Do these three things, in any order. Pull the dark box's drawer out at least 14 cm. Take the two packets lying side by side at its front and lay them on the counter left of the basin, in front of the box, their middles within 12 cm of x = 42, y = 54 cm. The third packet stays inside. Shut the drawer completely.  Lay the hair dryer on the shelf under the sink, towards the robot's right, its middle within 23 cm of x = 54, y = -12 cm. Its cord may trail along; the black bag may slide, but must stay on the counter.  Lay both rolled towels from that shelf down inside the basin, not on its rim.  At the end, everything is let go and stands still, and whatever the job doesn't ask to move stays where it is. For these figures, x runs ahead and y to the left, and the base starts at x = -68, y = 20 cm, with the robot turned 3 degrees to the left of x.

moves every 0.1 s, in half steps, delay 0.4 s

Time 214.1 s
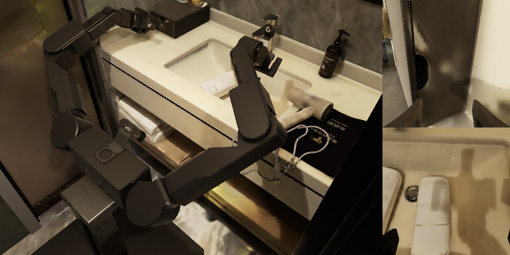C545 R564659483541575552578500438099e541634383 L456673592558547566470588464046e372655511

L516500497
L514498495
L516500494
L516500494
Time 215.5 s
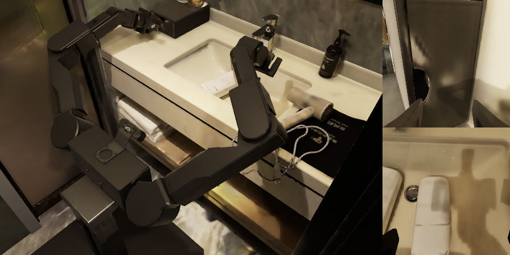C545 R564659483541575552578500438099e541634383 L460674594558547566468588465046e376654512

L510510520
L508516515
L505522509
L501518504
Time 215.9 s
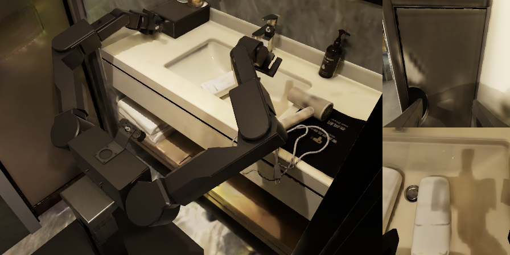C545 R564659483541575552578500438099e541634383 L464677596559547566468588466046e379655513

L499510501
L477506478
L457506455
L465506456
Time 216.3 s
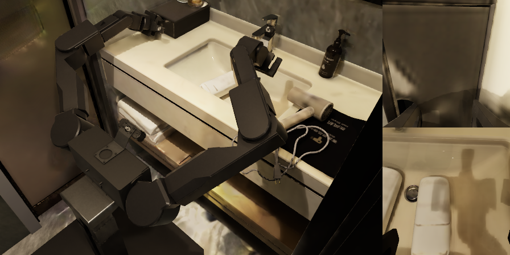C545 R564659483541575552578500438099e541634383 L465679598559546566469589466046e381656514

L464506452488504505500
L460502444482502513500
L459502446484504512500
L459500446485504513500e461508487
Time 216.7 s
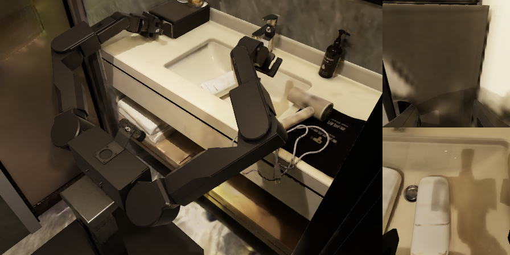C545 R565659483541575552578500438099e541634383 L462679595558546568469589467047e377656513

L453500440484502515500e462506485
L460498447484502509500
L454500447485504513500
L453500443484502515500
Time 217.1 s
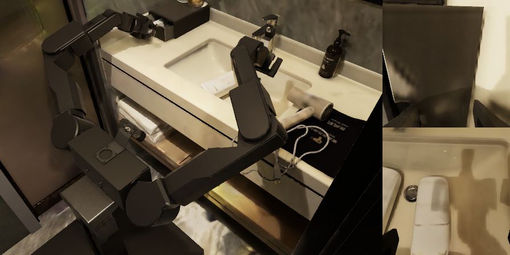C545 R565659483541575552578500438099e541634383 L454679586553558562461582458047e370655510

L454502450484502512500
L466502466494502505500
L474502475
L477462478
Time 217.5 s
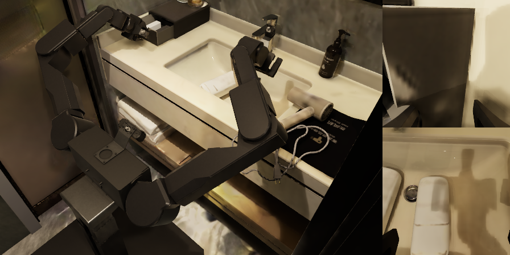C545 R565659483541575552578500438099e541634383 L444679574546571553453570447047e364655507

L480420481
L493406495496488493500
L510414502491478487500
L508454515486470491500
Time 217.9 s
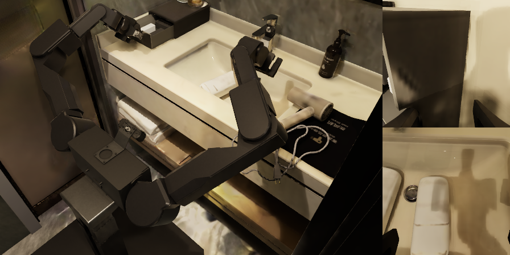C545 R565659483541575552578500438099e541634383 L439679568543575549449566445047e362653504

L503476519484466488500
L502488520485466489500e517496506
L506490513485470489500e515510513
L518494511481472485500
